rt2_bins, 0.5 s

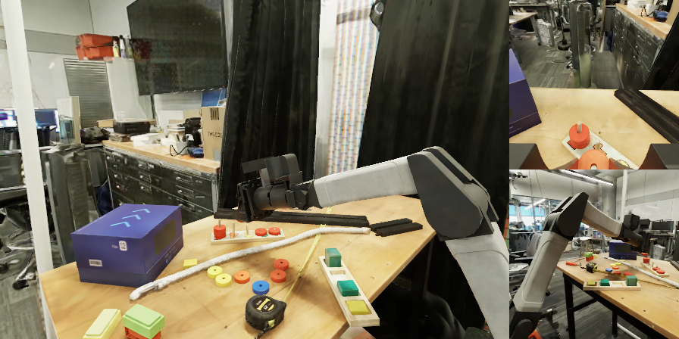R 617 20 92, 96 3 -29, 3 -100 0, 32. Camera 67 476 393, 72 -66 -23, -68 -73 -2

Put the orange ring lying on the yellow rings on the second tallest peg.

0 134 128 126 128 127 128 188
